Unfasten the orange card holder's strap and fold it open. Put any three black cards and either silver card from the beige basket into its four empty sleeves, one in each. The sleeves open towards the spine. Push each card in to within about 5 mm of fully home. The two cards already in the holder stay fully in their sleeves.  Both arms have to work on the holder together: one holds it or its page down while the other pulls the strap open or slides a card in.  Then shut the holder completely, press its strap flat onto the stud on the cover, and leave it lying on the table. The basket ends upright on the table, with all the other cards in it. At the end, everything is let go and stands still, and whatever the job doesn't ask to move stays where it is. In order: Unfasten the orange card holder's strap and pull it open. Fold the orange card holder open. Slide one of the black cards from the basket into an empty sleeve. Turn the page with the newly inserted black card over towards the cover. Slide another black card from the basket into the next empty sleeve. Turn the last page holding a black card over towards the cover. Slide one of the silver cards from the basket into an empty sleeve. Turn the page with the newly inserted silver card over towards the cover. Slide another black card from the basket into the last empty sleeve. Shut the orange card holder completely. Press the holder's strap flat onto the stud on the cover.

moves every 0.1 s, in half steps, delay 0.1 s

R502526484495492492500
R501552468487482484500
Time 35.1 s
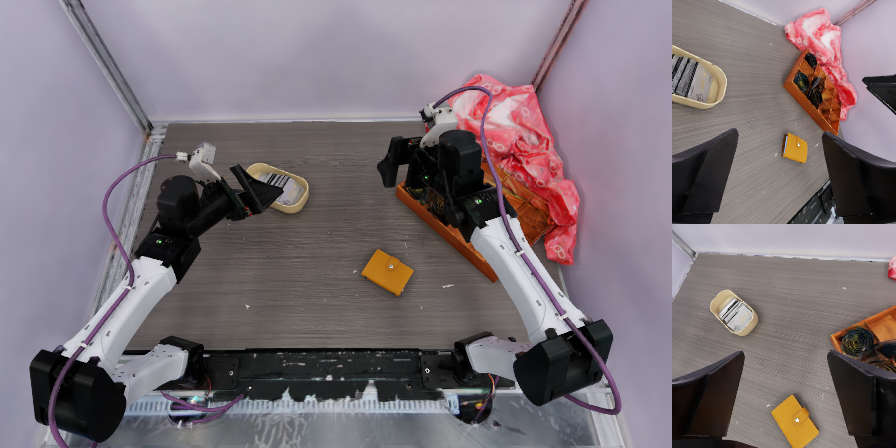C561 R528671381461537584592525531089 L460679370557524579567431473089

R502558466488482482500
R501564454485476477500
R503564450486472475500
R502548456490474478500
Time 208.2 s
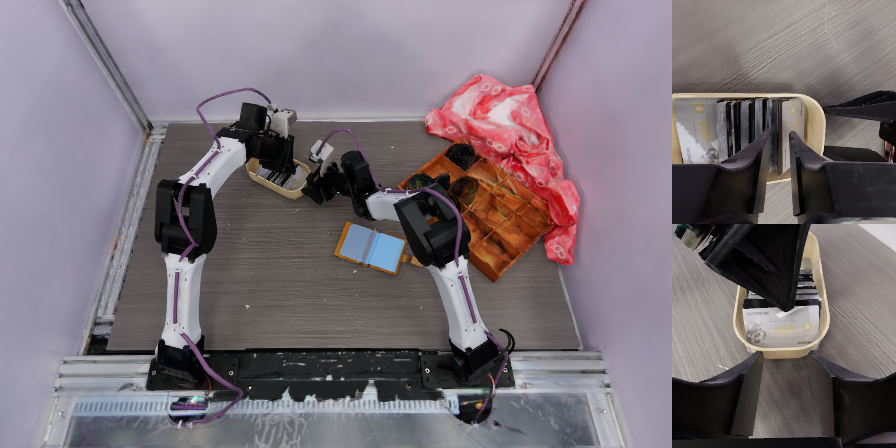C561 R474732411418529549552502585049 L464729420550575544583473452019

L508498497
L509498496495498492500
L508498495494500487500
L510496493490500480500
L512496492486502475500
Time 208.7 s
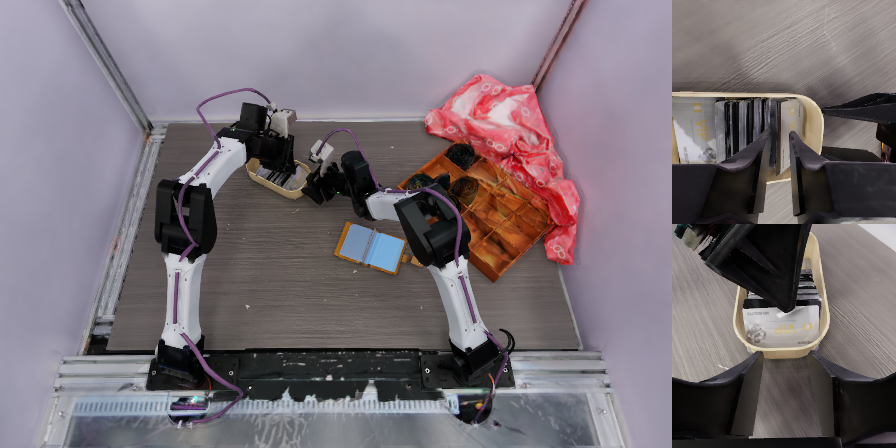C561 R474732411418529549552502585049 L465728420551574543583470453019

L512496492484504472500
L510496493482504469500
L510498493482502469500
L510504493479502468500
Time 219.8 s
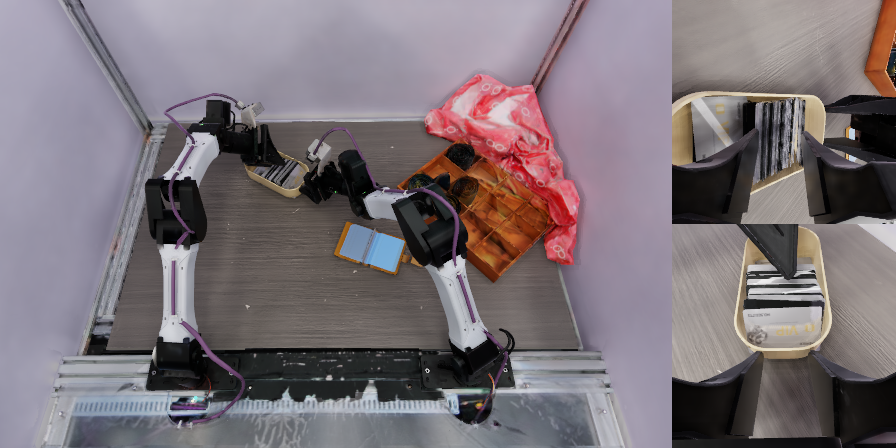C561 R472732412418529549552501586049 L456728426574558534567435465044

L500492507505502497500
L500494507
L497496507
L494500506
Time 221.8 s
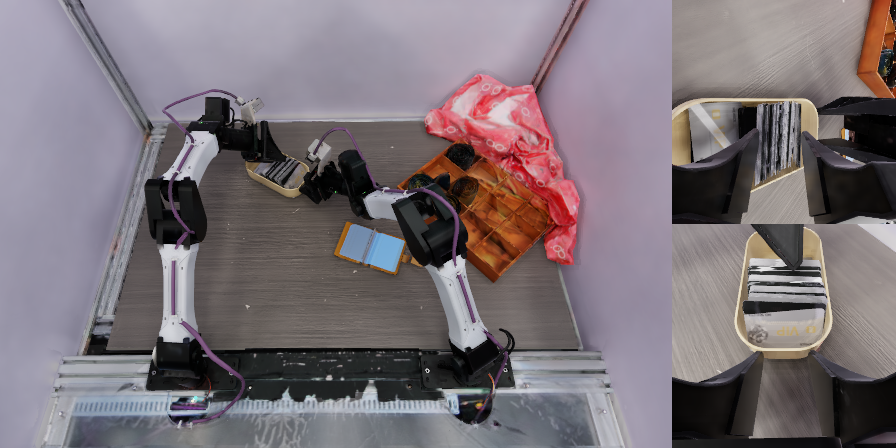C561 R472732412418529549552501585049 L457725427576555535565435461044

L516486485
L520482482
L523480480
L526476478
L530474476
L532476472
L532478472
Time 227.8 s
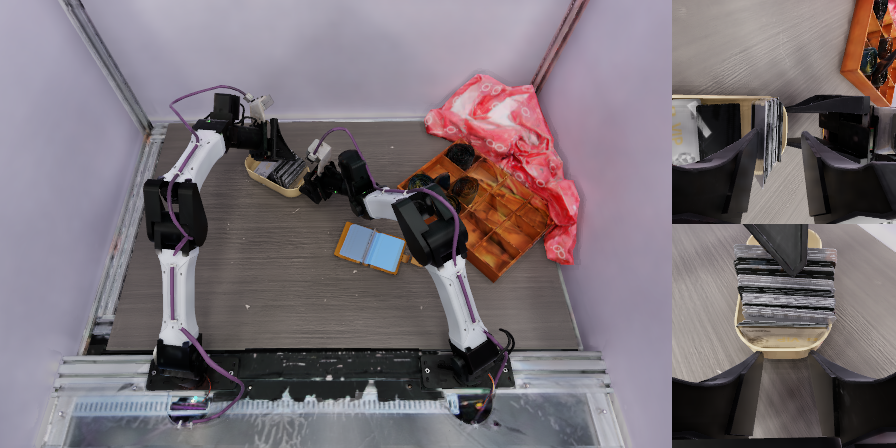C561 R472732412418529549552501585049 L465717422576555535565436460044

L479530511
L475538509493502500500
L477540508492502498500
L481538503492502498500
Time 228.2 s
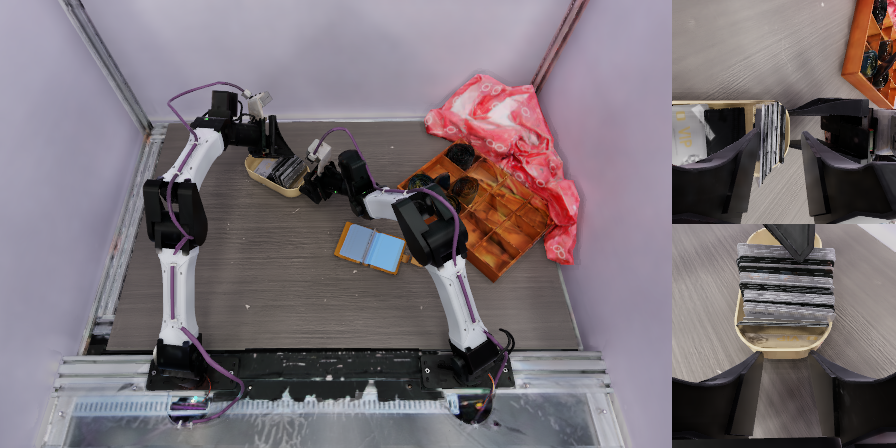C561 R472732412418529549552501585049 L463717424575555537566437460044

L487532499492502498500
L492526495492504498500
L494526494492504498500
L494526494492504498500
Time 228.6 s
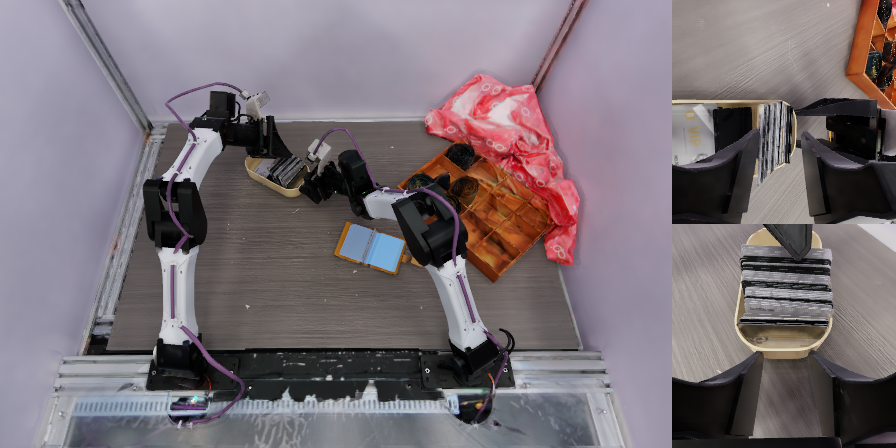C561 R472732412418529549552501585049 L462718425575555537566437460044

L495526496492502498500
L497526495491502497500
L498518494493502497500
L500508493495502496500
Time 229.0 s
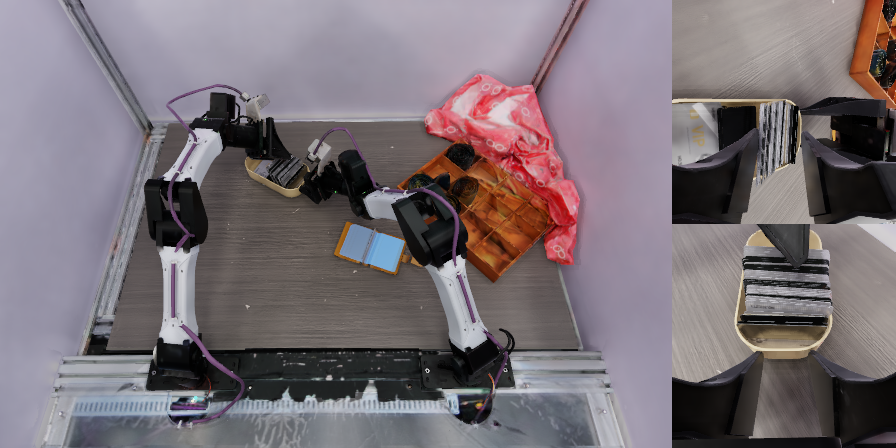C561 R472732412418529549552501585049 L461721425575556535566436462044

L504498495
L505492497
L505492497
L503494498
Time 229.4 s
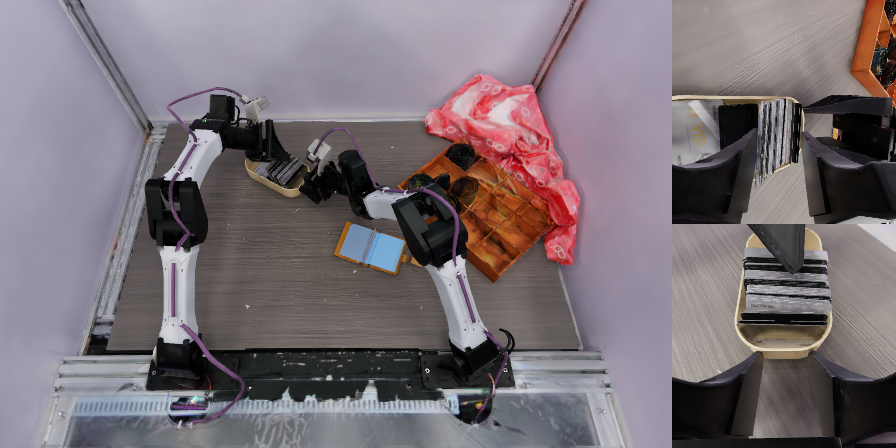C561 R472732412418529549552501585049 L460722424576556534565435462044

L502494499
L500496500
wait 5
L495502503
L491506504
L487508506
L487512509
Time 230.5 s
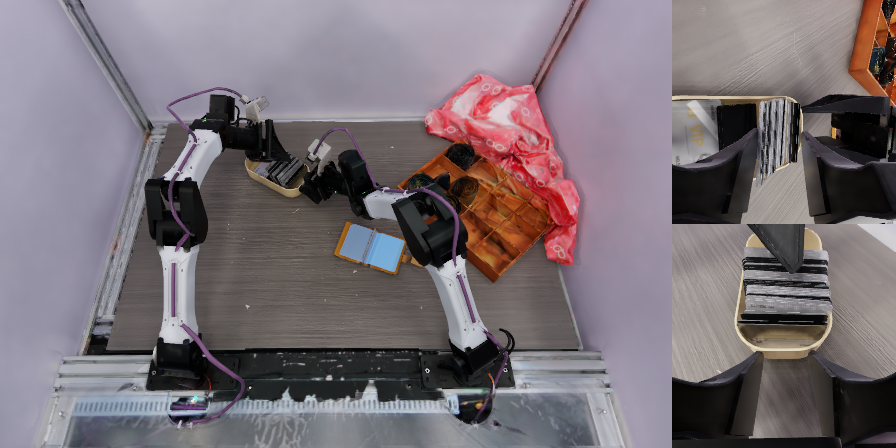C561 R472732412418529549552501585049 L461721424576555533565434462044

L483518511
L481522515
L481526515
L483528514
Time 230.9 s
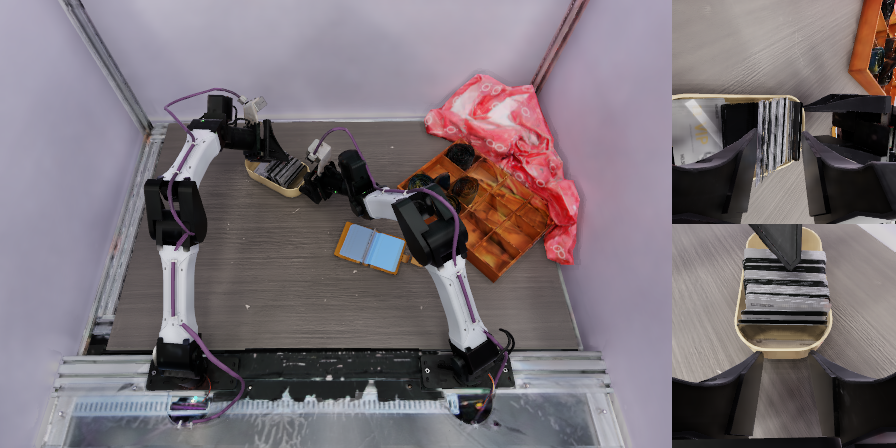C561 R472732412418529549552501585049 L459722425576555533564433463044

L484528513
L487528513
L487528513
L489528512
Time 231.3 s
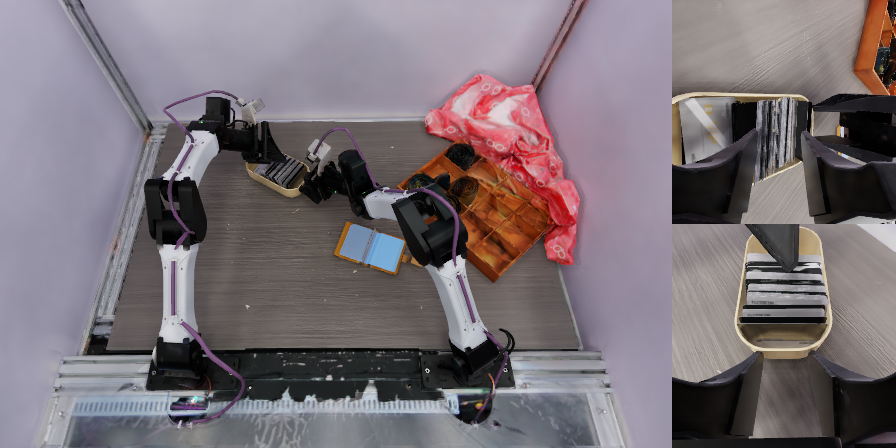C561 R472732412418529549552501585049 L457725425576555533565433463044

L489526512
L492526513
L490524514
L488522515
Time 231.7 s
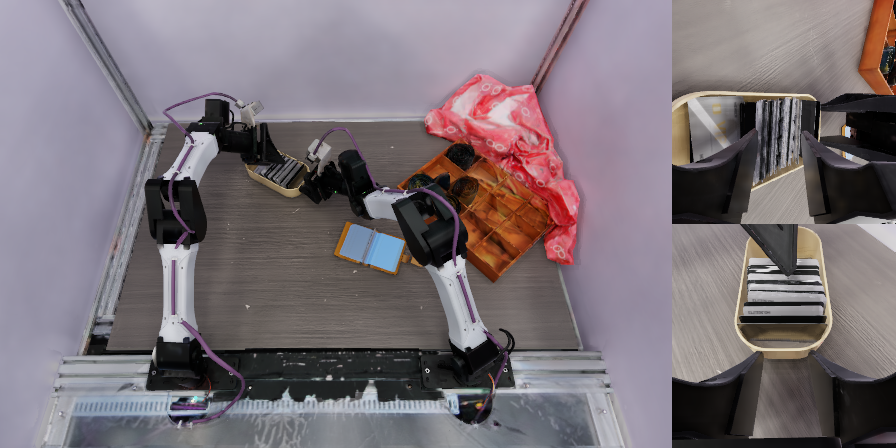C561 R472732412418529549552501585049 L456727426576556533565433464044

L486516516
L483508518
L485504517
L487506513
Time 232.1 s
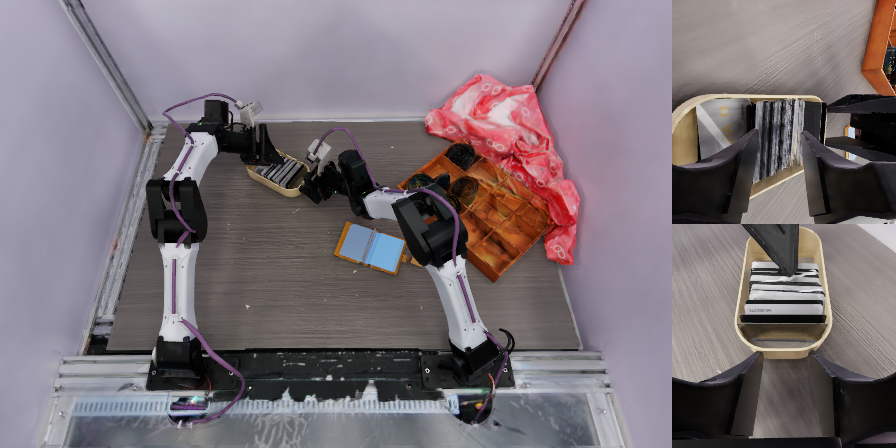C561 R472732412418529549552501585049 L455727428577555533564433462044

L490512507
L492518503
L492520503
L491520504
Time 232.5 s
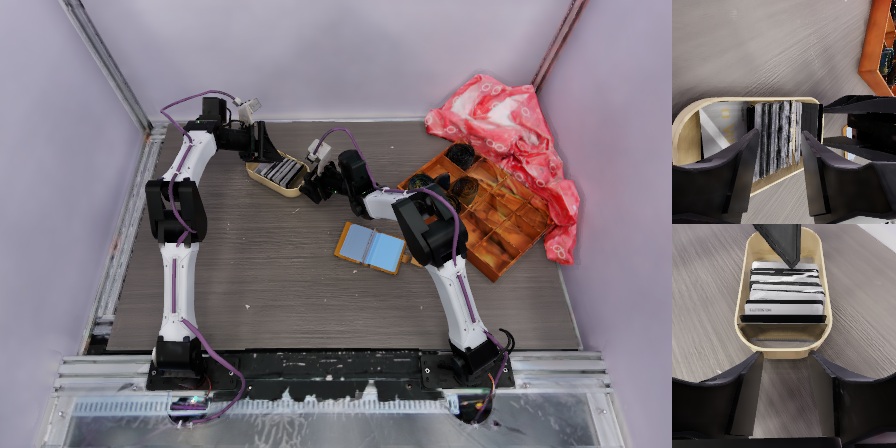C561 R472732412418529549552501585049 L455726428577554533564433462044

L492520505
L492518505
L493512504
L495502503
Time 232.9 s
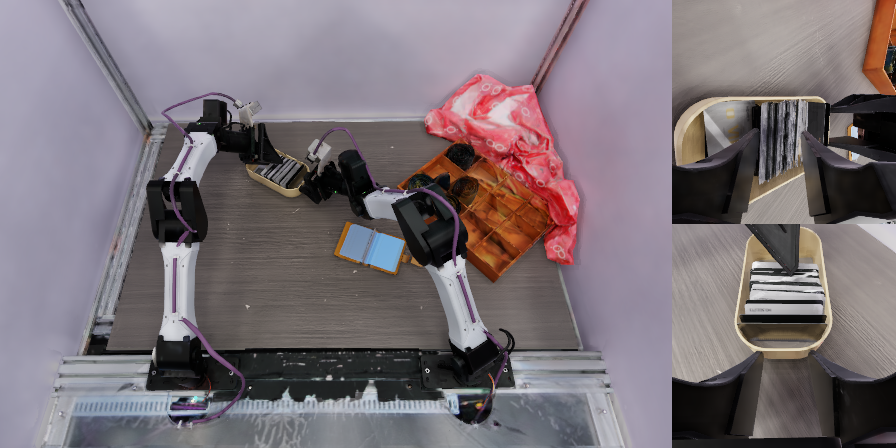C561 R472732412418529549552501585049 L454730428577555532564433462044

L498494504
L498494504
L498494504
L498494504
L498494504
L499494503
L499492503
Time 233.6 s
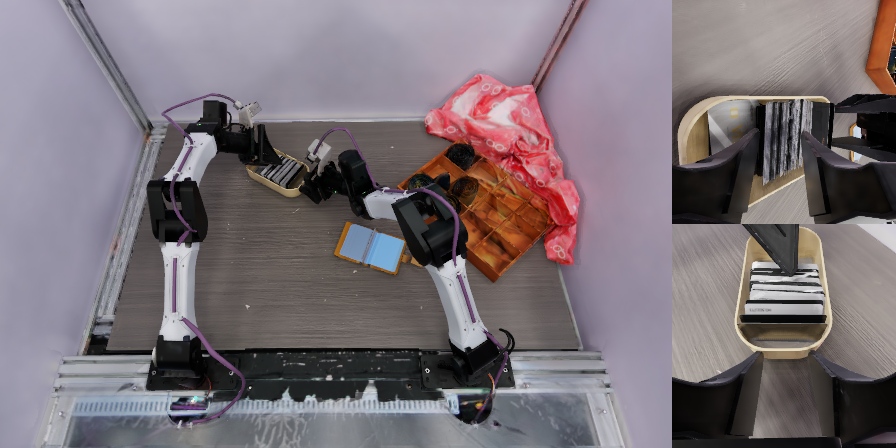C561 R472732412418529549552501585049 L454730428576556533564434462044

L501492502
L501492502
L501492502
L496484505
L493476507
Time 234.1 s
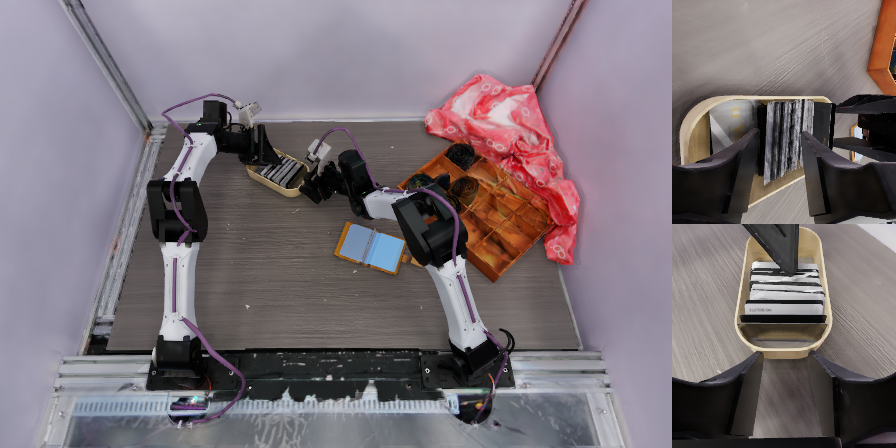C561 R472732412418529549552501585049 L454730428576556533565434462044

R512498492 L498460501504500507500
R522498486 L506460491504500514500
R534496478 L520478473506500527465
R539492472 L530474466512502537465
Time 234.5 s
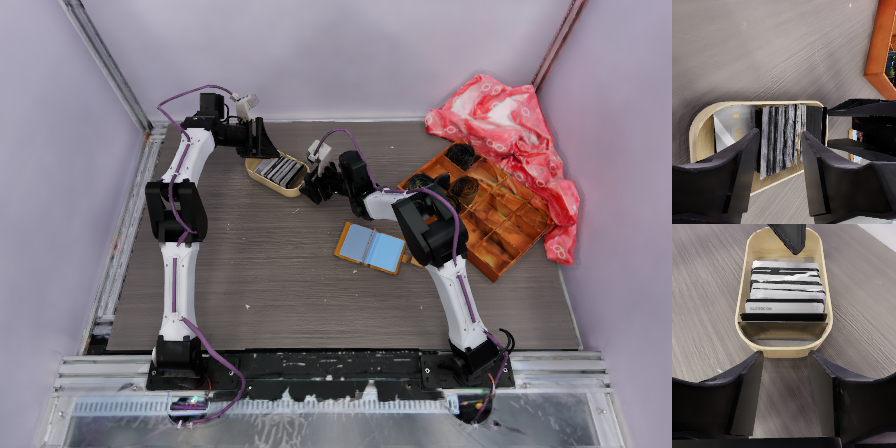C561 R473733411418530549552502585049 L452726430573558536568438461035

R533486481 L547466462521504546475
R523484492 L554462470529506548500
R517490496 L550476475530506550500
R513500494 L536492482529502548500
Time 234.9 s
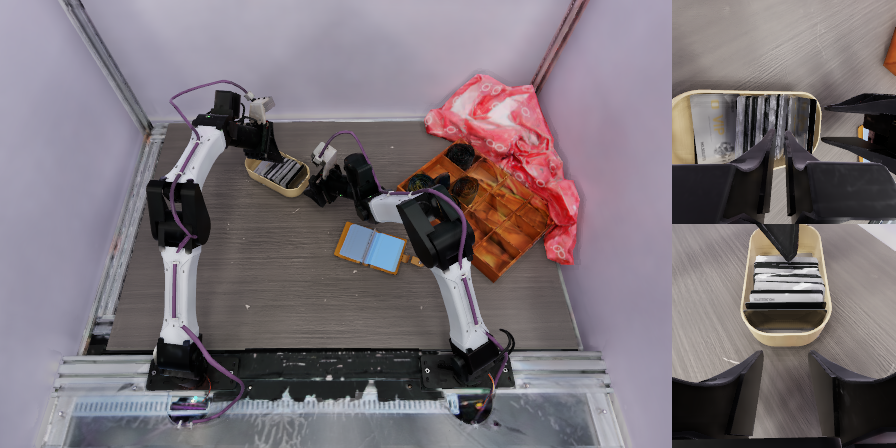C561 R476730409418528550553501585049 L460722423561570538578457454010

R513504491 L517500494522500538500
R513504491 L512504497520498530500
R512504492 L510500501517498522500
R508500495 L511496495515498519500
